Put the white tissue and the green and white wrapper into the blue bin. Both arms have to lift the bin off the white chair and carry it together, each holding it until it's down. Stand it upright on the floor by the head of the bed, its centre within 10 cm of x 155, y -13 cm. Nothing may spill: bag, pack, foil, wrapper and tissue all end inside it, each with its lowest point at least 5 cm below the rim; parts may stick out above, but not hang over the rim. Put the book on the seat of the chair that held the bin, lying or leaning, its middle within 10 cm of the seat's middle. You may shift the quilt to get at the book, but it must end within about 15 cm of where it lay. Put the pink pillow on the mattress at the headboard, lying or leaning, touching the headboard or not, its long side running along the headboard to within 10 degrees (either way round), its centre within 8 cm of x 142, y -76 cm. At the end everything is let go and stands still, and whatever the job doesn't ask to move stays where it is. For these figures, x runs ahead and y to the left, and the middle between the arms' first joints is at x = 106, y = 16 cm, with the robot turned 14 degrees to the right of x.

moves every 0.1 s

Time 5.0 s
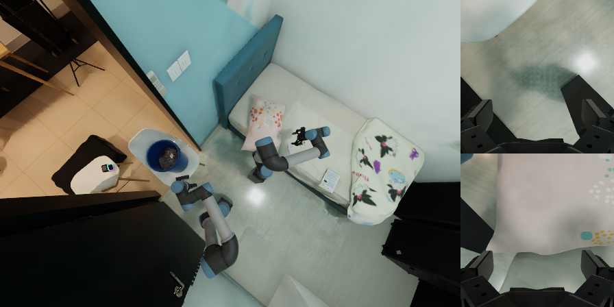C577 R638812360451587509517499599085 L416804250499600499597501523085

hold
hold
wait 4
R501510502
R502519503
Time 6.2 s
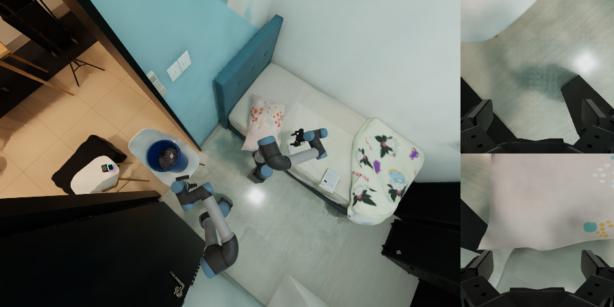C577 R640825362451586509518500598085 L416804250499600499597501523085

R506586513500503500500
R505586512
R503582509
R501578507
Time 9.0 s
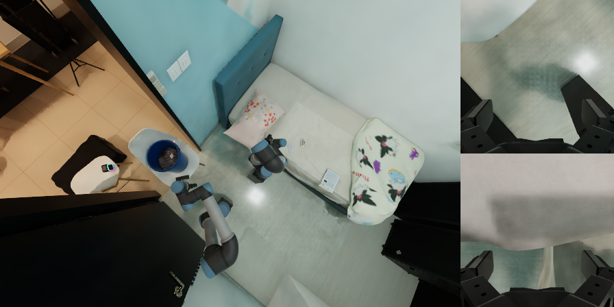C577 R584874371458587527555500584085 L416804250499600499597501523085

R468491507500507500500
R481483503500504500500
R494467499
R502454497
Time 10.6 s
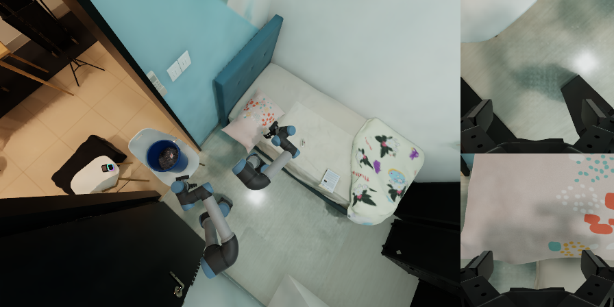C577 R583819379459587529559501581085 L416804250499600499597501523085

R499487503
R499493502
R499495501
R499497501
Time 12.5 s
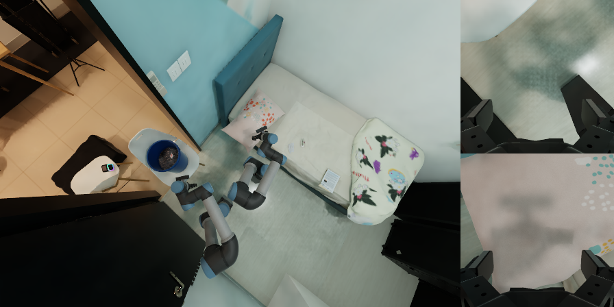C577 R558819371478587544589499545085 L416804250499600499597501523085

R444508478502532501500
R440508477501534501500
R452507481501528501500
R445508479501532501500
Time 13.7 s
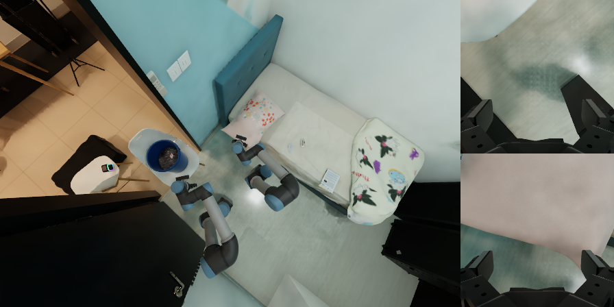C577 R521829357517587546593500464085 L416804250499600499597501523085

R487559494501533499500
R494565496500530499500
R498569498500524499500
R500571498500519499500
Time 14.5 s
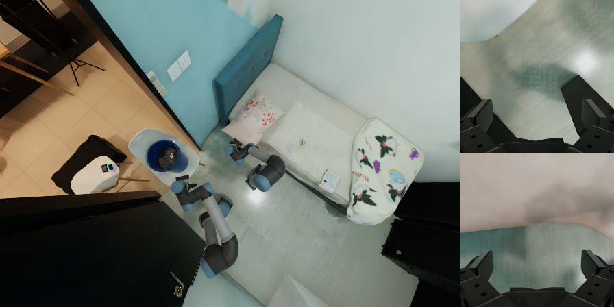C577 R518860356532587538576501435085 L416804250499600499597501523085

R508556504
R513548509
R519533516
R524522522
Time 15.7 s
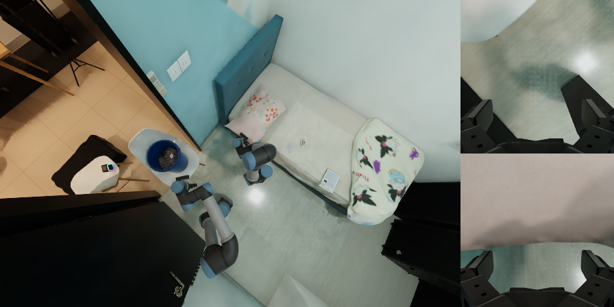C577 R536873377531587539577501437085 L416804250499600499597501523085

R539502547500498499500
R539502548500498499500
R538502548
R538501549500497500500
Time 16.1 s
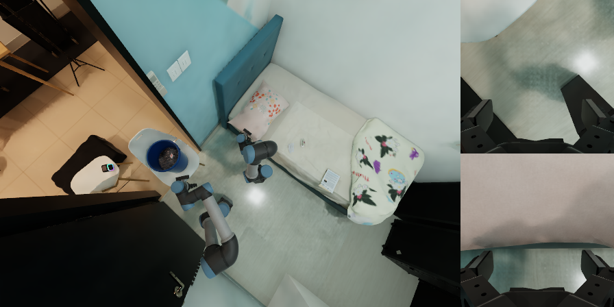C577 R544873389531587540579500438085 L416804250499600499597501523085

R538501549
R537501549
R537501549499498500500
R537501549499498499500
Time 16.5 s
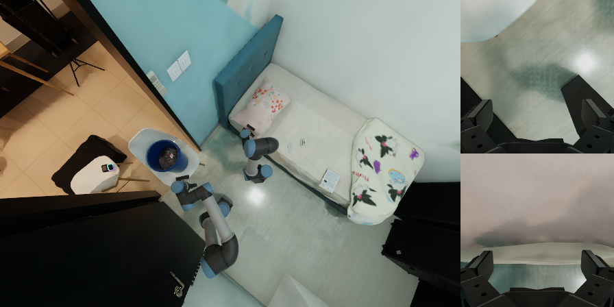C577 R552873401530587540580501440085 L416804250499600499597501523085

R533501544
R529501538500498499500
R521502527
R514502517
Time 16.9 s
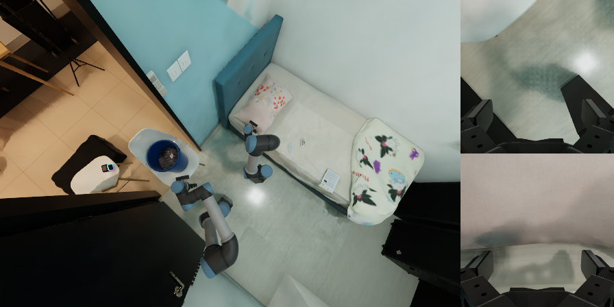C577 R559873410529587541581500441085 L416804250499600499597501523085

R509502509
R505501504
R504501502
R502501501
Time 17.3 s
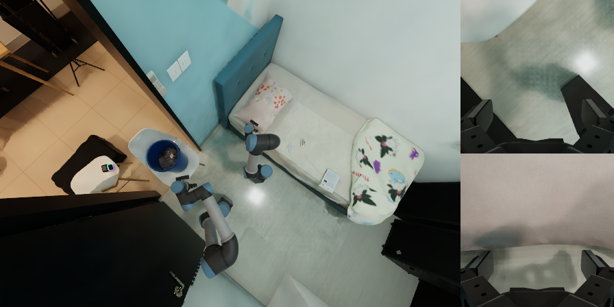C577 R560873412529586541581500441085 L416804250499600499597501523085

hold
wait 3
R496494494499498500500 L492498504501499500500
R492487488499497500500 L483495508502497501500
R481473478499493501500 L472492514504495501500
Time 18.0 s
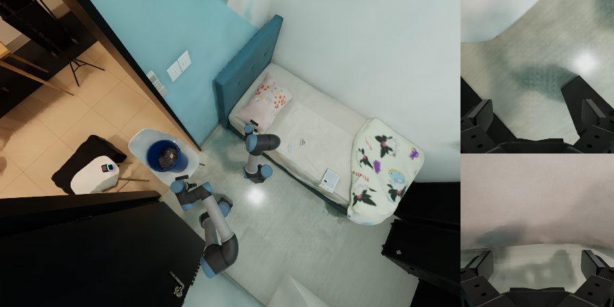C577 R560873411529587541582500442085 L415804250499600499597501524085

R471461469499490501500 L463489518505494502500
R454451461499486501500 L458487521506493502500
R441444456498483501500 L454486523506492502500
R428442455498481501500 L452486523507492502494
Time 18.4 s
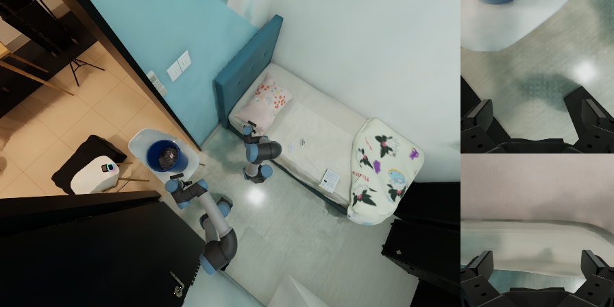C577 R551862404524587543587500451085 L406801255497600503596502530085

R420442455498480500500 L451486524507491502494
R414444456498480500494 L451487524507491503492
R411444457498479500494 L450488524507491503490
R409444458498480500493 L450489524506492503500
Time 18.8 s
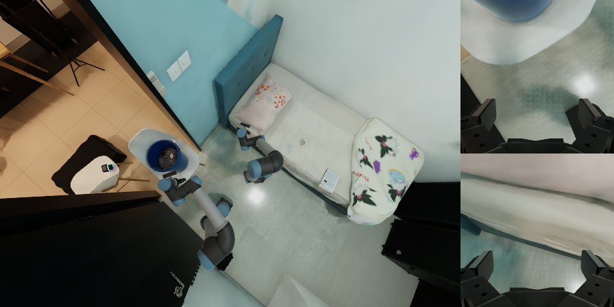C577 R531848393517588544594499466082 L394799260495600508593502536078

R408444459498480501490 L450489524506492503500
R408444459498480501500 L450490525506492503500
R408444459498480501500 L450491525507491503500
R408443459498479501500 L449491525507491503500
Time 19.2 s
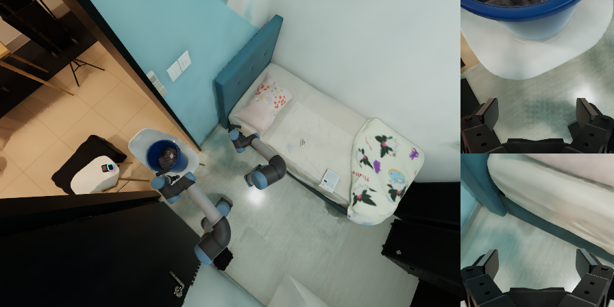C577 R509836384509589545598499482075 L383796266492599512590502543075

R408443459498479500500 L449492525507491503500
R408443459498479500500 L449493524507491503500
R408443459498480500500 L449494524506491503500
R407445459498480501500 L449495524506491503495
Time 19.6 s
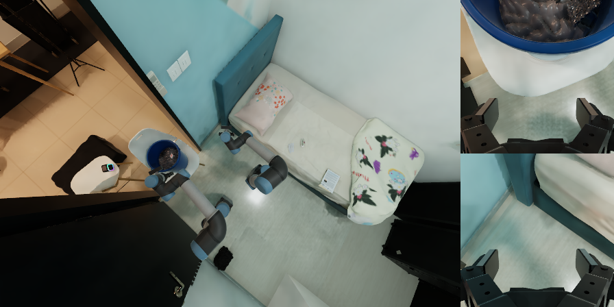C577 R488822374502590544600498499075 L371795271489598517587502549075

R407447459498480501500 L449495524506491503495
R405450458498480501500 L449496524506491503487
R404453458498479500500 L449497525506492504487
R402457458498479500494 L448498525507492504492
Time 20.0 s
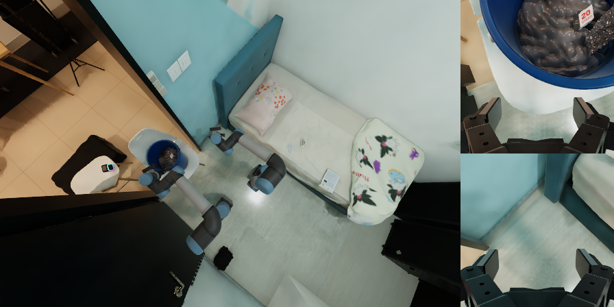C577 R465810365494590543599499515075 L359794277485597520583501555066

R401460458498479500494 L448499525507492504493
R399465459498479500487 L448500524506491504500
R398468459497479500487 L449500524506491504500
R396473459497479499493 L449501524506491504500
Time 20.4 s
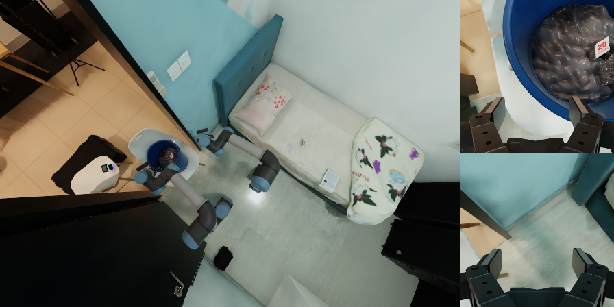C577 R441801356487591540595499532066 L347794282481595524579501561062

R395477459497479499493 L449501524506491504500
R394481460498479499500 L453501521506492503500
R394485460498479499500 L458501519505493503500
R393490461498479499500 L470501514504495502500
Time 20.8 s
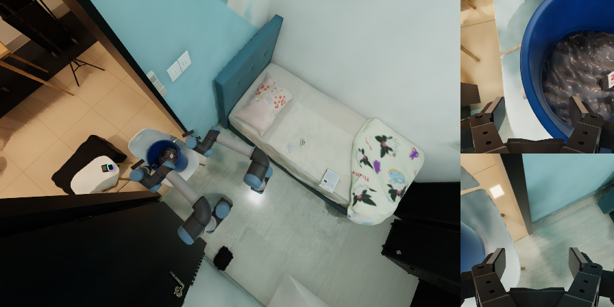C577 R416796347481592535588499548062 L336795287476593526575500566062

R393494461498479499500 L480500509502497502500
R401497464498480499500 L488500505
R409500467498482499500 L493500503
R427501473498485499500 L495499501
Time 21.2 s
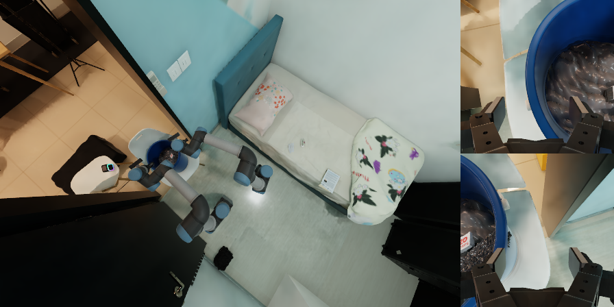C577 R392794339477592531579499561062 L333795289475593527574500567062

R443502478499489500500 L497499501
R462502484499492500500 L497499500
R477501489499495500500
R488501492
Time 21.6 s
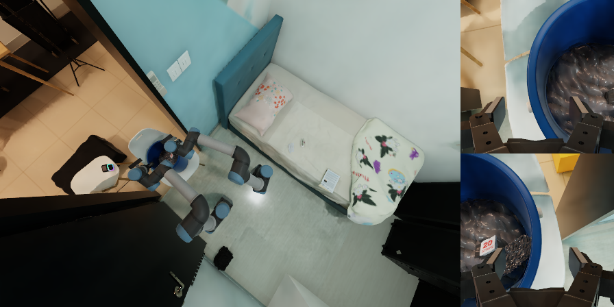C577 R381795335475593528574500567062 L332795289474593527574501568062

R494501494
R497501495
R498501496
R499501497
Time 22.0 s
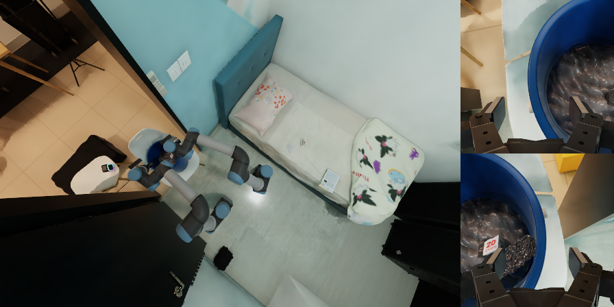C577 R380795334475593528574500568062 L331795289474593527574501568062

R500500498
hold
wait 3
R499508502 L499509502
R497516504 L498517504
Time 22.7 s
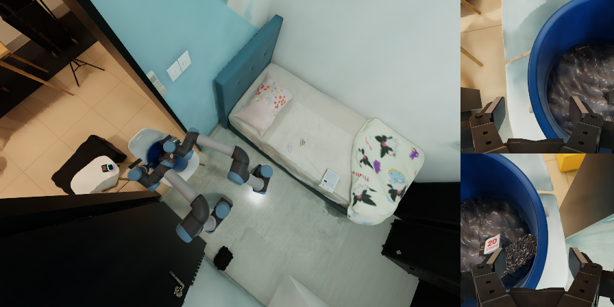C577 R380795334475593527573500568062 L331795289474593527574501568062

R494528507 L495529507
R491538509 L492539510
R489545512 L491545512
R488550514 L489549514
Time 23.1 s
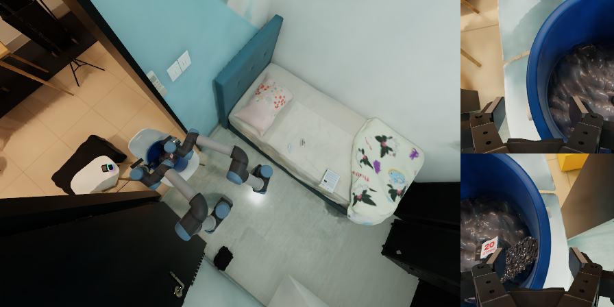C577 R378802335474593527573500568062 L330803290474593527574501568062

R488551516 L489551515
R488552517 L488552516
R489547515 L489546514
R490542514 L491541513
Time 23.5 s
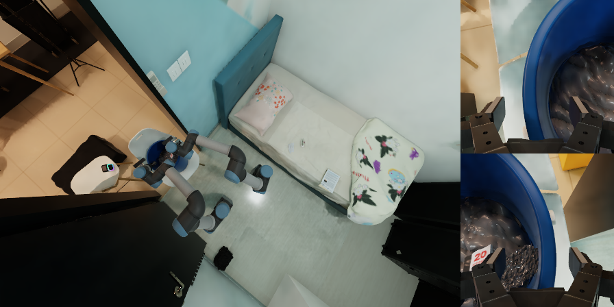C577 R375814338474593527573500568062 L327814294474593527574501568062

R493530510500501500483 L494529510500500499483
R496520508500501500483 L496520507500500499483
R498512505500501500460 L498512504500500499460
R500507504500500499460 L500507503500500500460
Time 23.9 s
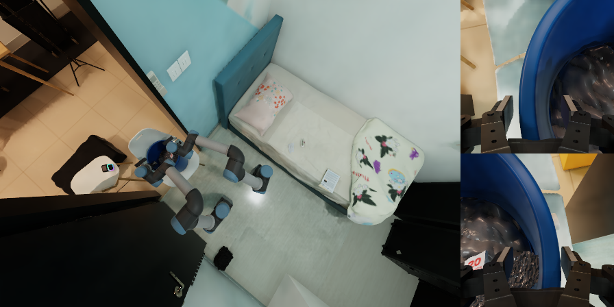C577 R374819339474593527573500568046 L325820295475593527574500568046

R501505503500500499460 L500503502500500500460
R501503503500500499460 L500502502500500500460
R501502502500500500470 L501501501500500500470
R501500502500500500478 L501501501500500500479
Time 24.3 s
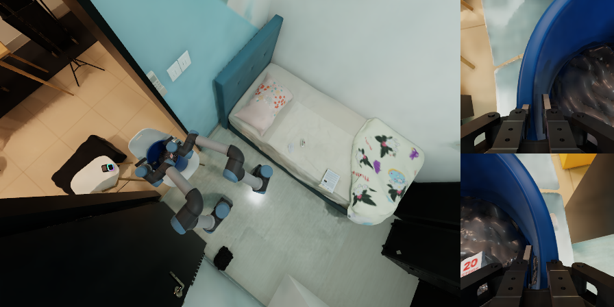C577 R374820340475593527573500568009 L325820296475593527574500568008

R500499501500500500491 L500501500500500500491
R501499501500500500492 L500500500500500500492
R501499501500500500492 L501500500500500500492
R501499501500500500492 L501500500500500500492
R501491501 L501492500
R500483500 L502484500
R500469500 L502470500
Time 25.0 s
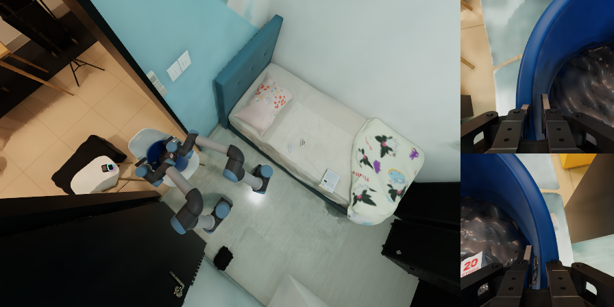C577 R374820340475593527573500568008 L326820296475593527574500568008

R500456500 L501456500
R500445500 L502445500
R501437499 L502437500
R515435500501501501492 L515436502
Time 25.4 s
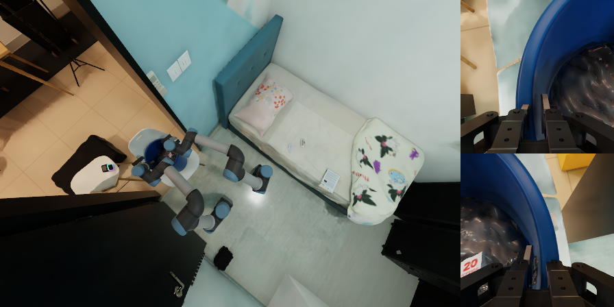C577 R374810340476593527573500568008 L326810296475593527574500568008

R529436500501502501492 L528436503500502501492
R554449500501503501492 L550449507501503501492
R573462501501504501492 L568462509501504501492
R589475501501505501492 L582476511501505501492
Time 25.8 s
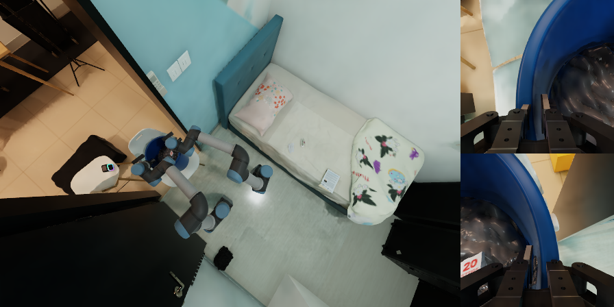C577 R384798341476593528575499566009 L336798298476593528575500566008

R598485501501506501492 L590485512500506500492
R603490501500506501492 L595490513500506500492
R605493501500506501492 L597493513500506500492
R605494504500506501492 L597494516501506501492
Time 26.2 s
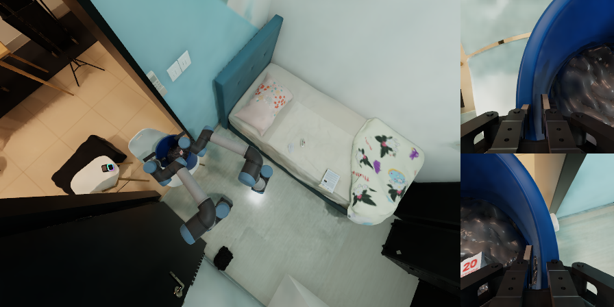C577 R409796343478593529578499562009 L358796302477593528578500562008

R605495506501506501492 L597495519501506501492
R604496512501506501492 L596496524501506501492
R603496516501506501492 L594496529501507501492
R600497522501506501492 L592497536501507501492
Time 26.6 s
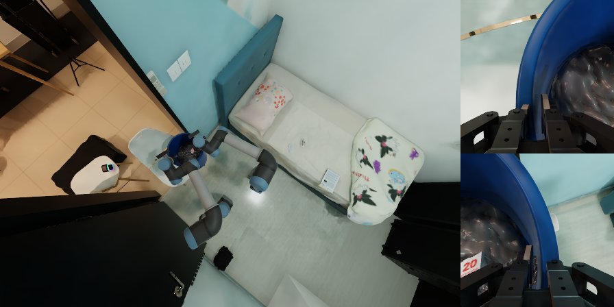C577 R434796346479593530581499558009 L381796308479593530581500558008

R598497528500507501492 L590497542501507501492
R595498534500507501492 L587498549501507501492
R592499539500507501492 L584498554501507500492
R589499545501507501492 L581499560501507500492
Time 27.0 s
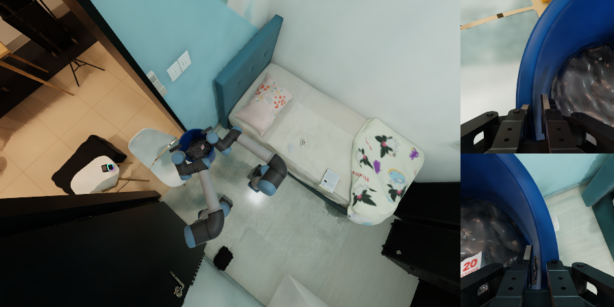C577 R457797355481593531585499553009 L402797320480593531585500553008

R586500549501507501492 L579499564500507500492
R584502552501507501492 L577502567500507500492
R583504554501507501492 L576504569500507501492
R580514553501506501492 L573514568500507501492
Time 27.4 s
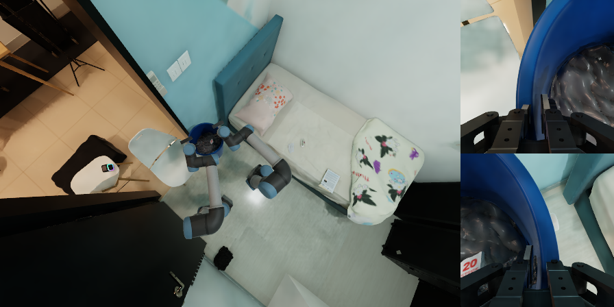C577 R477798368483593532588500548009 L420798337482593532588500548008

R577523552501506501492 L571524566500507501492
R568540546501505501492 L563541559501506500492
R560554541501505501492 L556555553501505500492
R546569531501504501492 L543571541501504500492
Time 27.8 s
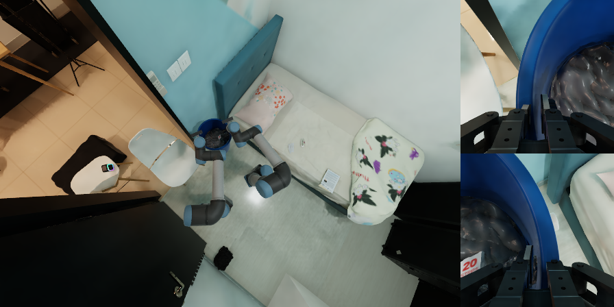C577 R494807380484593533590500544009 L435807352484593533590500543008

R534580523501503501492 L532582530
R521589514 L521590519
R512594508 L512595510
R505596503 L506598505
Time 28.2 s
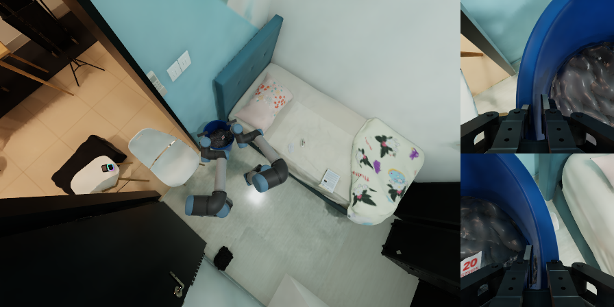C577 R501828385485593534591500542008 L441828358484593534591500542008

R502597501 L503599502
R500598499 L502599500
R499598499 L501600499
R499598499 L501600499
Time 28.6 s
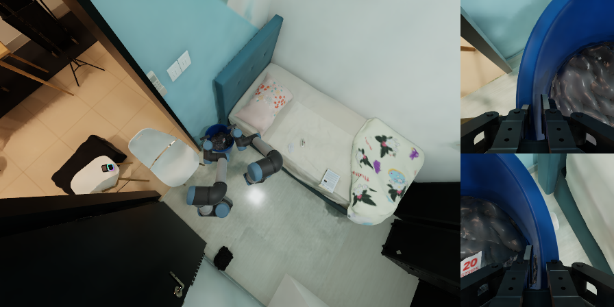C577 R501853385485593534591500541008 L442852358484593534591500542008

R499598499 L501600499
R498599499 L501600499
R498599499 L501600499
R498597499 L500598499
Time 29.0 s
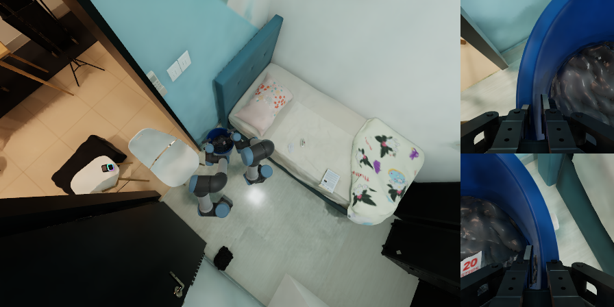C577 R501877385485593534591500541008 L442877358484593534591500542008

R498594499 L500596499
R498584499 L501586499
R498575499 L501577499
R498559500 L500560499
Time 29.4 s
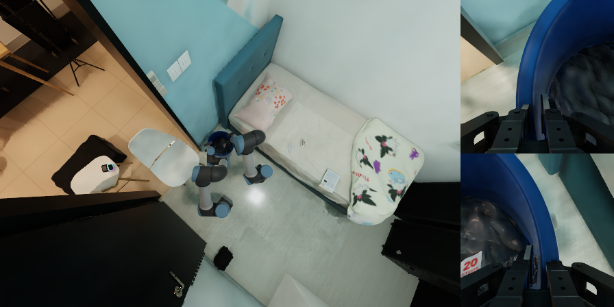C577 R501899385485593534591500541008 L442898358484593534591500542008

R498545500 L500546500
R497529501 L500530501
R497516502 L500517501
R497508502 L500509502
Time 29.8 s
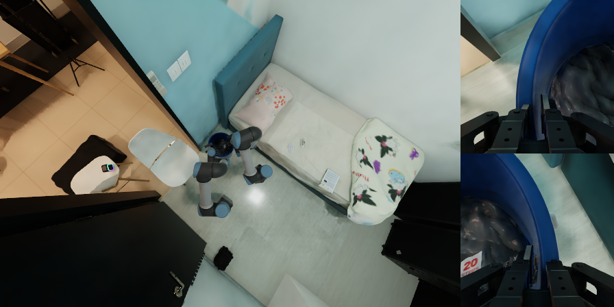C577 R501908385485593534591500542008 L442907357484593534591500542008

R497502503 L500503502
R497500503 L500501502
R497498503 L500499502
R497498502 L500499502
